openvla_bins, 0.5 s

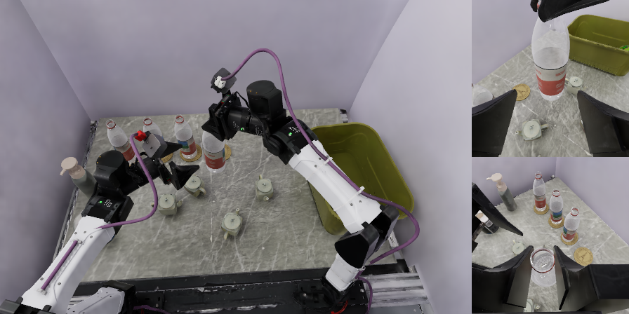R -71 -91 730, -84 -25 48, 49 -70 51, 28. L -136 -2 761, 78 -50 38, 63 65 -43, 84. Camera 955, 0 -57 -82

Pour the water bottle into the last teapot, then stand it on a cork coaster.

128 128 128 129 128 129 70 128 128 128 127 129 127 254
